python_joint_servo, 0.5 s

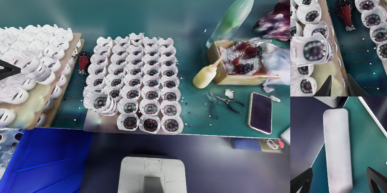R joints 4 -72 18 82 8 36 73, 386 -567 85, -16 32 -93, 88 47 1, 76. L joints 9 88 -40 -118 85 32 -24, 481 425 202, 54 0 -84, -26 -95 -17, 21. Camera 312 39 424, 40 4 -92, 4 -100 -2
right.servo_j([0.077, -1.249, 0.318, 1.429, 0.138, 0.631, 1.282])
right.gripper.move(0.076)
left.servo_j([0.162, 1.538, -0.705, -2.061, 1.479, 0.562, -0.426])
left.gripper.move(0.021)

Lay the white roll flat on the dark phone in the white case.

right.servo_j([0.075, -1.263, 0.321, 1.413, 0.159, 0.694, 1.287])
right.gripper.move(0.077)
